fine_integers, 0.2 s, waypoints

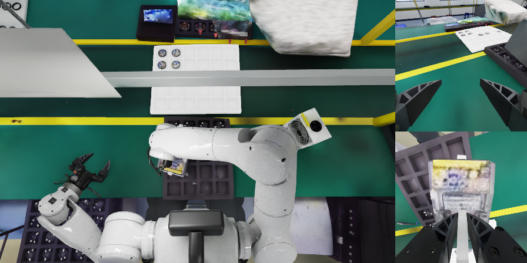R 302 88 208, 9 -2 -100, 23 97 0, 14. L 255 424 145, 75 -28 -59, -36 -93 -2, 90. Camera 154 -1 1113, 23 0 -97, 0 -100 0
30151,8778,20803,3539,30279,-98,1434,25494,42372,14519,26273,-5080,13345,8980

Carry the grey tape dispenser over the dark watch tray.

30343,10050,20989,3273,30319,54,0,25494,42372,14519,26273,-5080,13345,8980
